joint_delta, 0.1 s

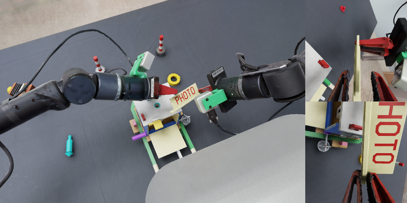R joints 40 126 -28 -36 -76 2, 360 -162 237, 48 34 -81, 84 9 54, 5. L joints -36 152 -72 -29 34 -25, 378 -62 281, -19 -86 -48, -49 -34 80, 25. Camera 169 79 783, 37 -16 -91, -40 -92 0

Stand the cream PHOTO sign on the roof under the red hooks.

R502497502498498502495 L500500500500500500499
